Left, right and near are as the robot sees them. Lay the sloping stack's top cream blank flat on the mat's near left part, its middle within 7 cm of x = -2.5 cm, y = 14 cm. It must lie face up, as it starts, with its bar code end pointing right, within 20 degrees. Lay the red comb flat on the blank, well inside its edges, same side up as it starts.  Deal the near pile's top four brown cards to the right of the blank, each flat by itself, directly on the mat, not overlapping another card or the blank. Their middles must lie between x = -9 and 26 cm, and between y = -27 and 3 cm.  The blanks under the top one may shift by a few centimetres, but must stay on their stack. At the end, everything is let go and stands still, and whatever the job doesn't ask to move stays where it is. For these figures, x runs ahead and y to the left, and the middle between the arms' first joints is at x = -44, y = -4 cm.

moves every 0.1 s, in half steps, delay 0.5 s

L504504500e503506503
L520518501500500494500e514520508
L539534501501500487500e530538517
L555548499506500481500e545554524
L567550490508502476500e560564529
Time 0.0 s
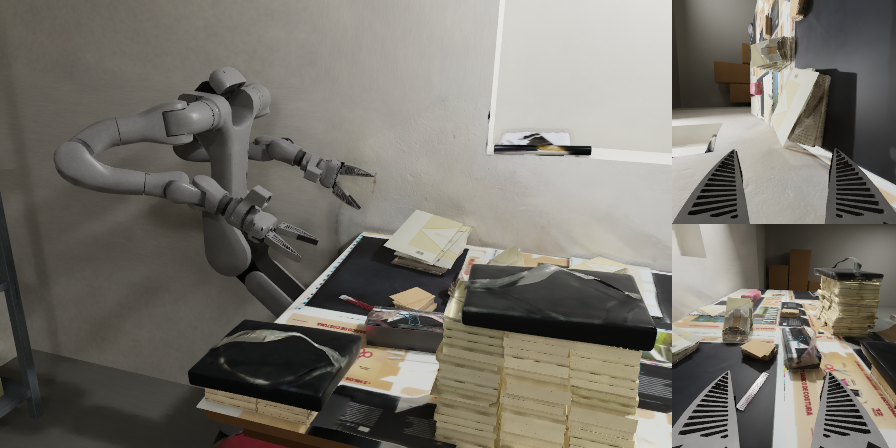C520 R482662631586539468466498406118e325607649 L527659753587537466465593511119e369623797

L574550486510504471500e572570529
L573544479513506467500e581568528
L569538474515510467500e584564526
L562528471515512467500e584556524
L553520470517512470500e578544520
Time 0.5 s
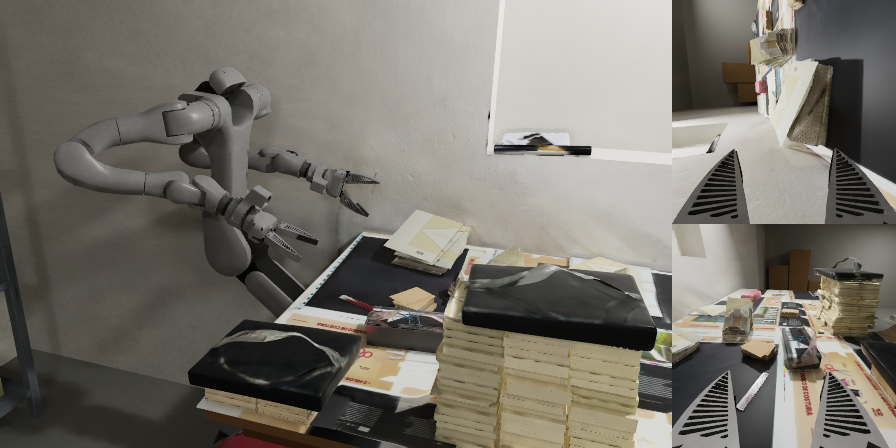C520 R482662631586539468466498406118e325607649 L535667753590529467474596513119e376630800

L540512475513510476500e563532515
L524504485509506484500e540520509
L511500494504502494500e518508504
L504498499
L502498499
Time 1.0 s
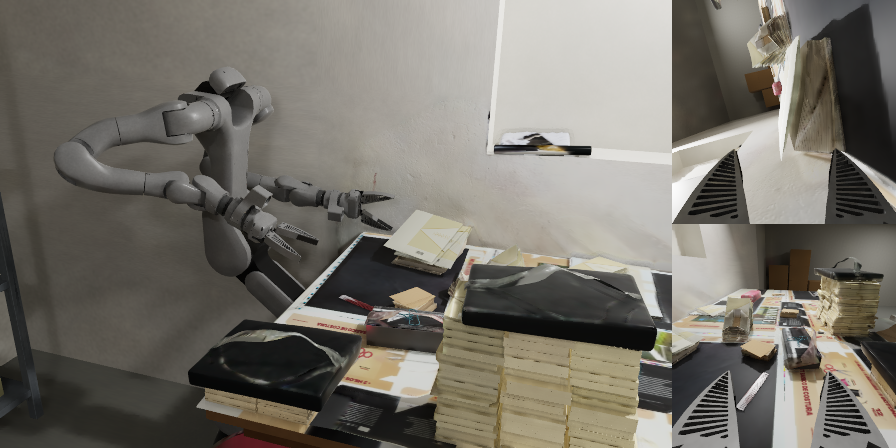C520 R482662631586539468466498406118e325607649 L551677747592508462502597526119e393645806

hold
hold
hold
hold
hold
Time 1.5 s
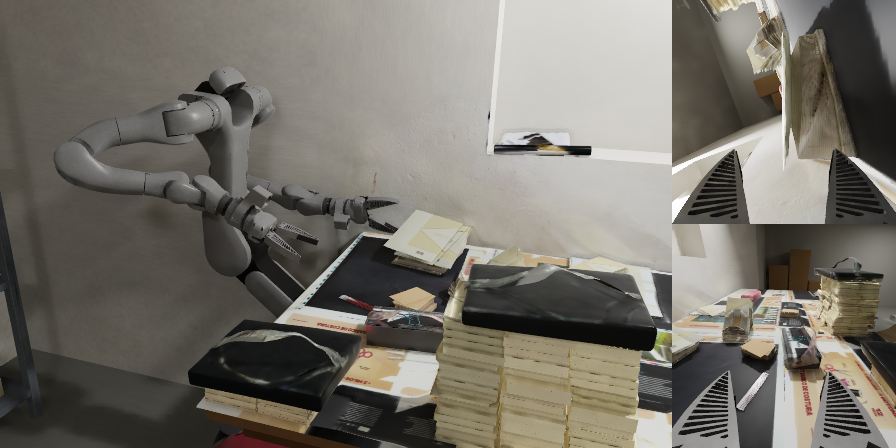C520 R482662631586539468466498406118e325607649 L555678744591502459512594531119e401648808

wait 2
L512500491500500500460
L520502484500500500460
L522502485500500500460
L519504489502500499460
L515504488502500499460
L512504491500500500477
L511504494500500500494
L509506495
L508504493
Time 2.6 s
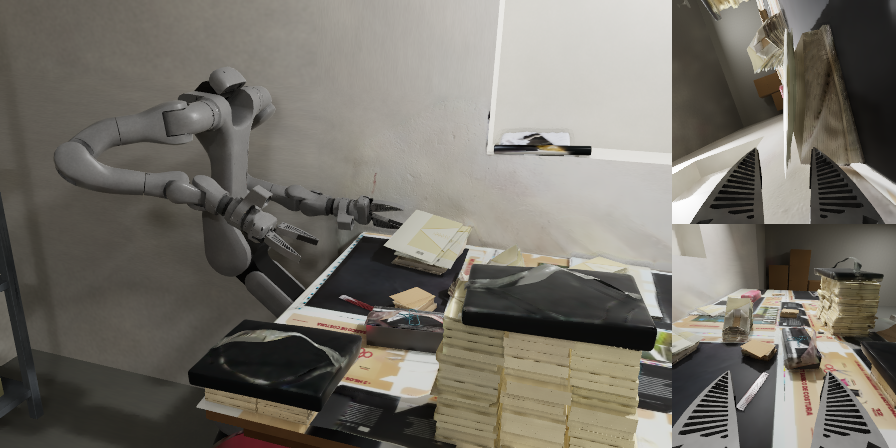C520 R482662631586539468466498406118e325607649 L558678742591502459512595530056e404650806

L508504493
L506504493
L503506497
L500504500
L498504501
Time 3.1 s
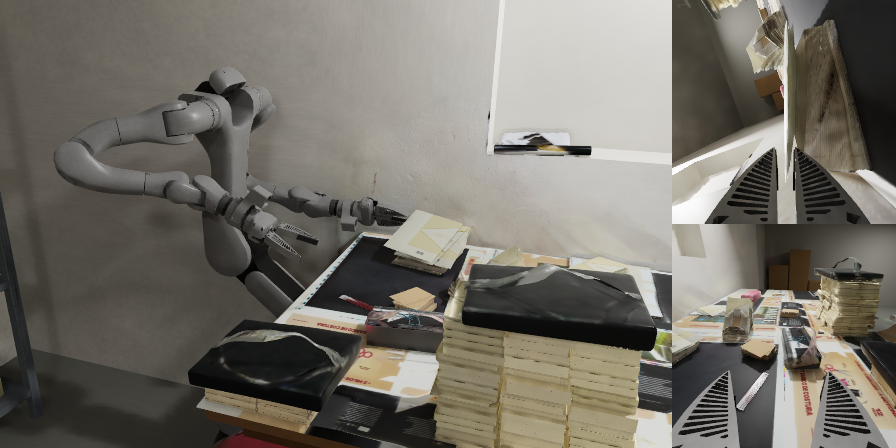C520 R482662631586539468466498406118e325607649 L561678740591501459512595530021e406652805

L498504501
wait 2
L500502500500500500478
L500502500500500500478
L500500500500500500495
hold
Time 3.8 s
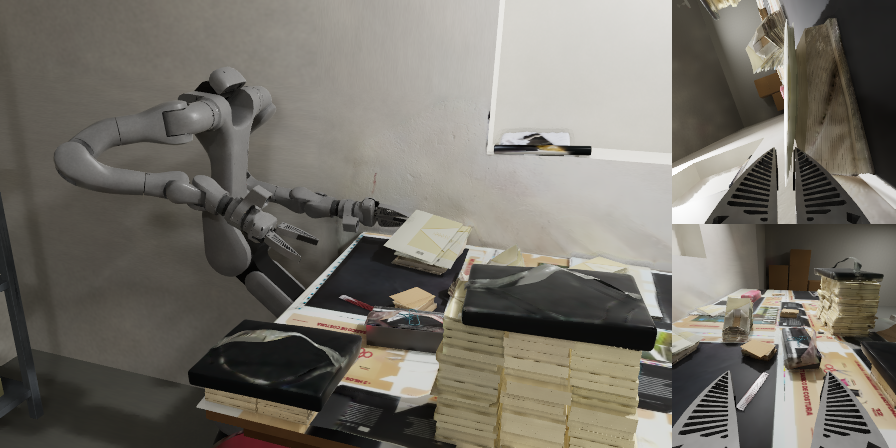C520 R482662631586539468466498406118e325607649 L562678739591501459512595530021e407653805

hold
hold
hold
hold
hold
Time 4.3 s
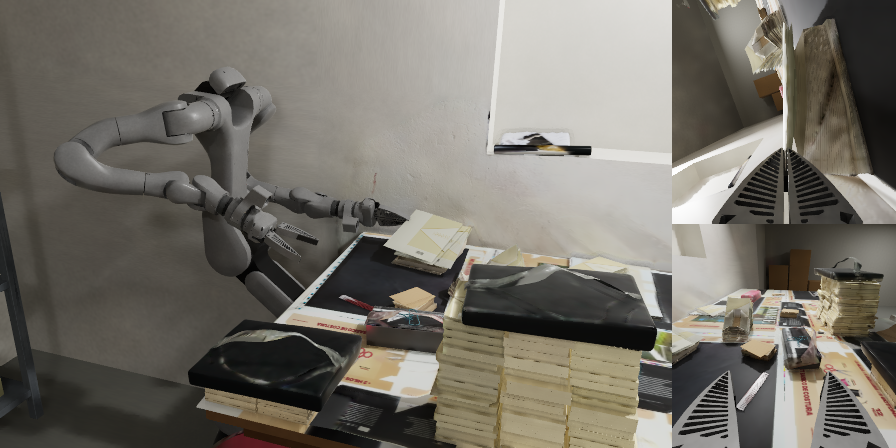C520 R482662631586539468466498406118e325607648 L562679739591502459512595530001e407653805

hold
R504502500500498504460 L491494503
R507504502501496508460 L481488505
R511504502501494508460e507524502 L473486508
R511504502501494508468e508530505 L474486510
R510502498499494509475 L474488512
R511500500499494509494 L473494512499496498499
R512502504501494508500 L470502511
R511502502501494508500e520532486 L469504509497496499499
R511502500499494509500e522532485 L470504511497494499499
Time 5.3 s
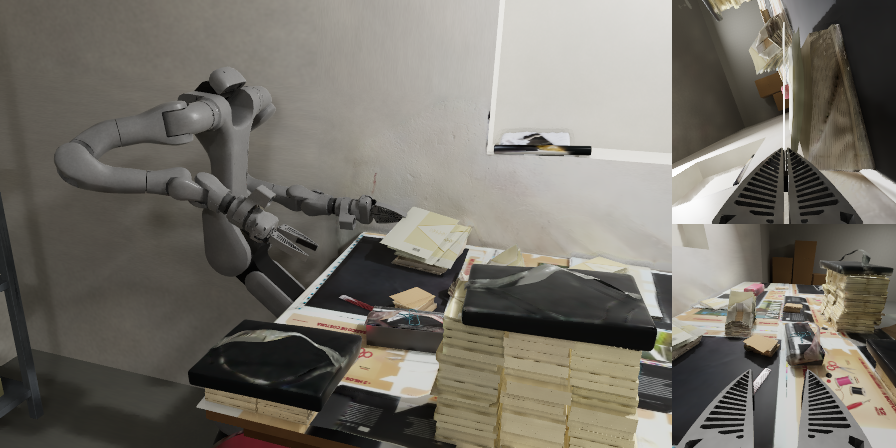C520 R483663632585544471469497405058e327609647 L558676740591501459513594530001e404651805

R511500500498494507500 L470502511497494497499
R511498500498496505500 L476502511
R511500500500496506500 L476506511499496498499
R510500498499496509500 L472506510499494498499
R511502496499494509500 L470508511497494497499
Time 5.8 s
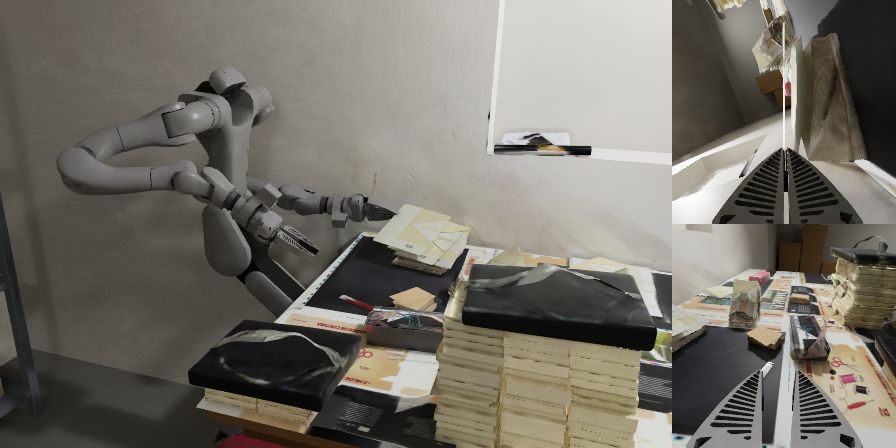C520 R485665632582552476474496404041e331615644 L552675742592499461513595530001e398648805

R513502500498494507500 L468508512497494497499
R513502500498494507500 L470508511499494498499
R510500498498496507500 L476506509499494498499
R509500497498496507500e526488461 L476506511497494499499
R510500498498494507500e528482460 L472506510497496499499e491488510
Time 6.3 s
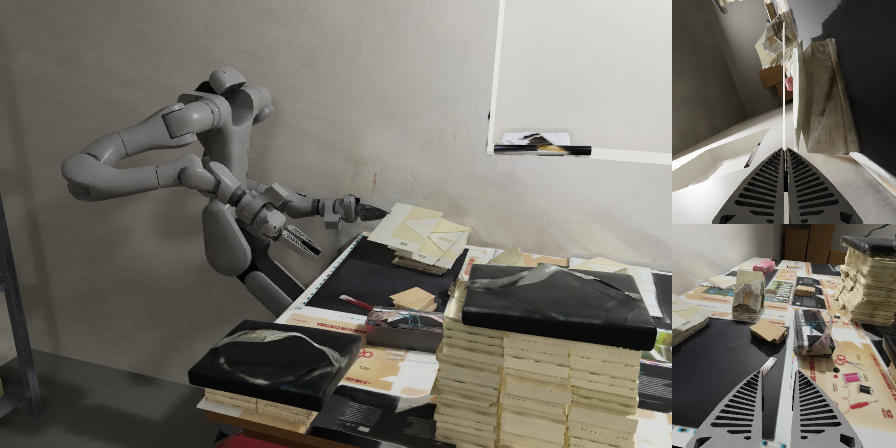C520 R487666633579557479478495403041e337619637 L546674744594496465515595529001e392645803

R510504498499494509500 L468506512497496499499e492488514
R508506499501494508500 L469508514499496498499
R512502498498494507500 L470508511497494499499
R509502501498496507500 L476508509
R510500498498496507500 L476506509499496498499e496492506
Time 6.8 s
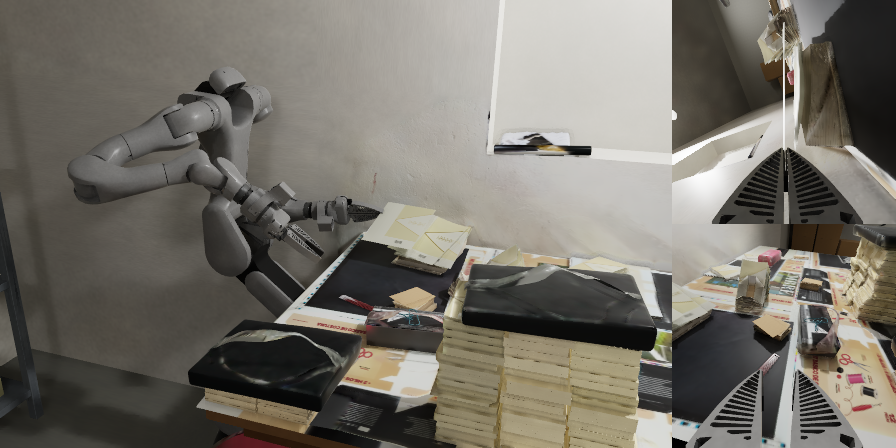C520 R489667633576562482483493402041e344619628 L539675746595493470516595528001e387643800

R510500498500494506500 L472506510499496496499e497492510
R511502496498494507500 L469508514497496497499
R511502500499494509500e535478468 L469508514497494499499
R510500498499494509500 L470508511497494499499
R508502499498496507500 L476508509e496494506
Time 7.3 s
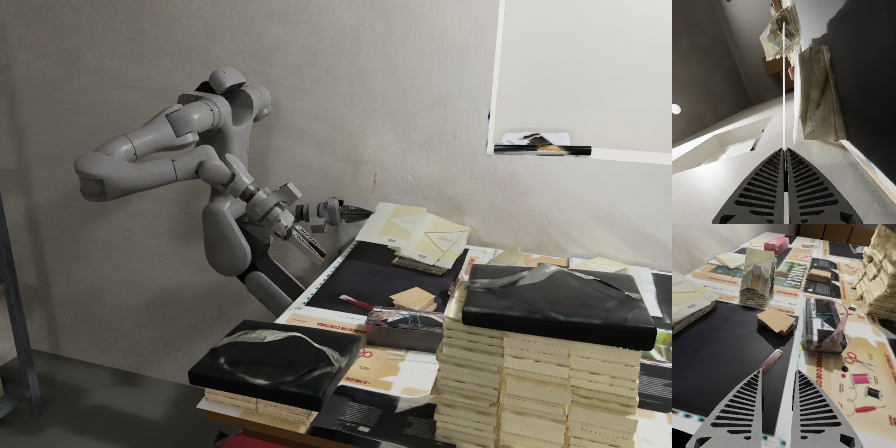C520 R491668634572568486487493401041e352616620 L533675748596490473517595527001e384640801

R508502499498496507500 L476508509499496498499e500494511
R511502500501494508500 L473508512499496498499
R512502498501494508500 L471510513497496499499
R510502498498494507500 L471510513497494499499
R511500500498494507500 L470510511497494499499
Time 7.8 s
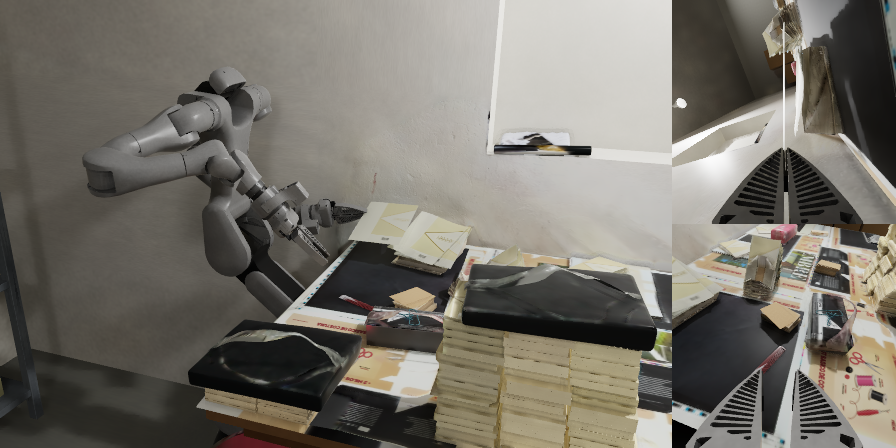C520 R493669634568573489492493401041e360612613 L526676750596487477519595526001e382638800

R509500501500496506500 L476510511e501496508
R511500500500494506500 L478516510496496501499e506498517
R511502500499494509500 L478520510
R511502500499494509500 L478522510497498503499
R511502500499494509500e539484485 L478522510495498504499
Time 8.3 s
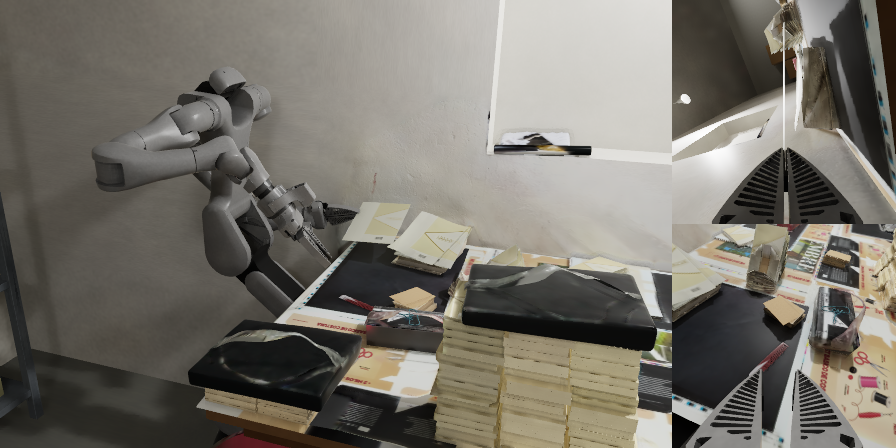C520 R495671634563578492496493400041e367607608 L519677752597484480521594526001e381637801

R511502500502494510500 L476524511494498502499
R514492497500496504500 L483518506e506500511
R512494498499496503500 L491522503494500507499e507502514
R509500501498494507500 L497526503492502507499
R523486494498494505500 L495532504490502508499
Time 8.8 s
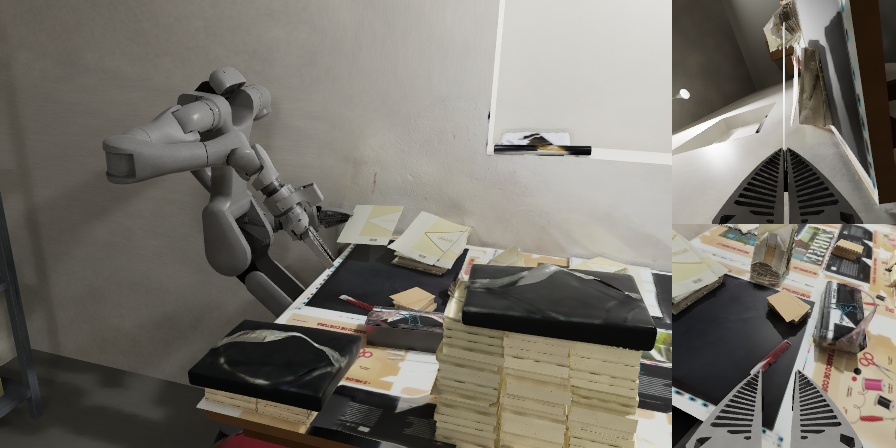C520 R497672634558581495500493400041e374603605 L515680754597484483520595524001e381637802

R536470489496494501500 L494534502490500508499
R539466485496494501500e558510483 L497532503490500508499
R538464486496494500500e551516488 L497524503492500507499
R541466489498494501500e557522492 L499522503491500510499
R540468494498494501500 L501528502488500513499
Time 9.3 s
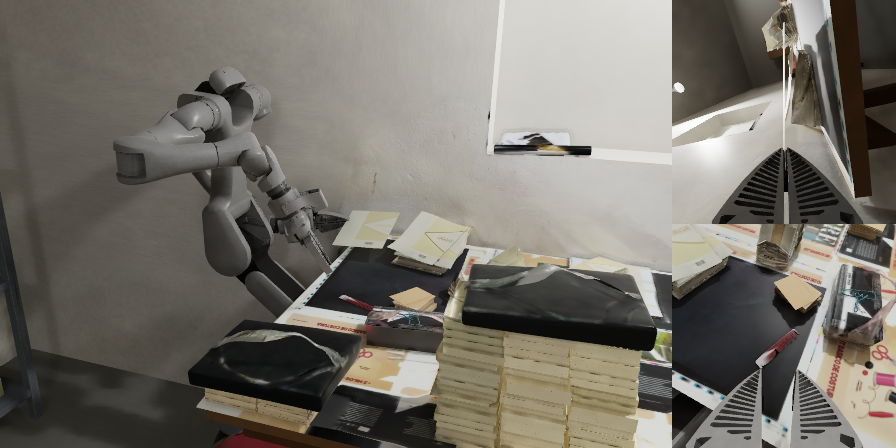C520 R495677636549587499505496400041e382603603 L511686756598487484516597519001e382636803

R536472493498494501500 L499528503488502513499
R527482498499494503500 L498524501489502510499
R520492501500494506500 L499522503489500510499
R515490501e525484493 L501516502492500507499
R515488499500496500500e512474491 L499514503
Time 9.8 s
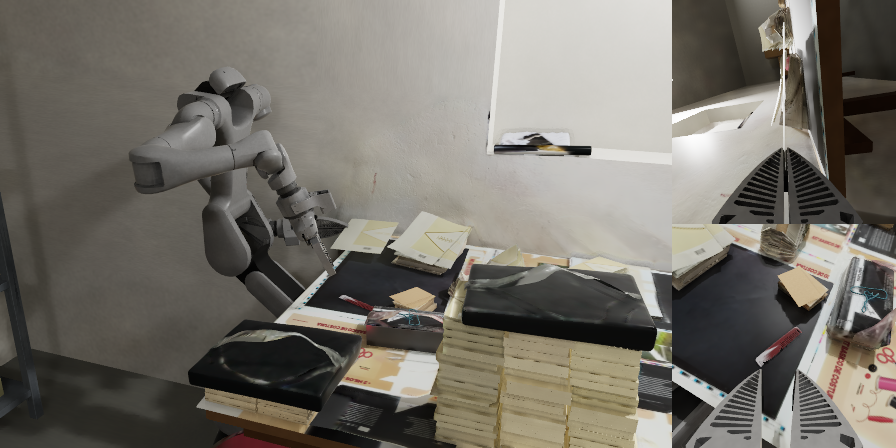C520 R498678636542591501510497401041e393608600 L510692756599493485509599511001e382636804

R516486492 L499518503
R513492495501498502500 L501518502497500503499
R506500498 L503514501
R506498500499498503500e513482495 L501512502
R503500501499498503500e511476494 L501514502
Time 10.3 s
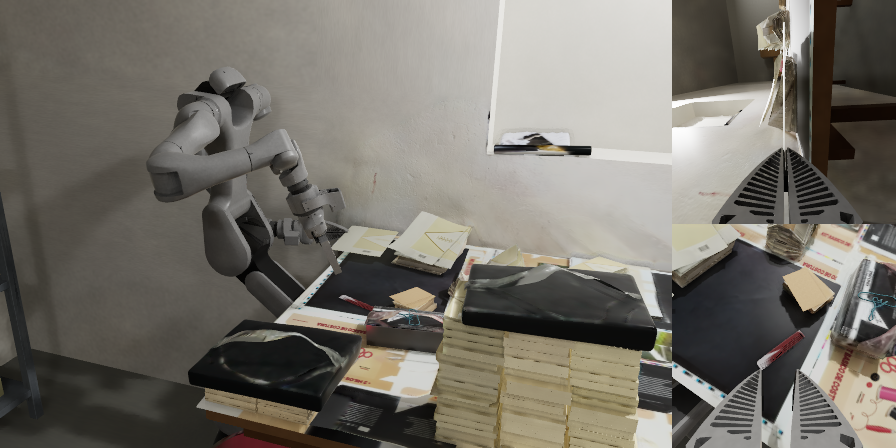C520 R501677636538593504515498401041e403611600 L510697756599499484501600503001e382636805

R519484493499498498500 L501512502
R513490495 L503512503496500501499
R504500499499498503500 L503512503
R503502501500498504500e513482495 L501510502
R505500502e513476495 L501512502
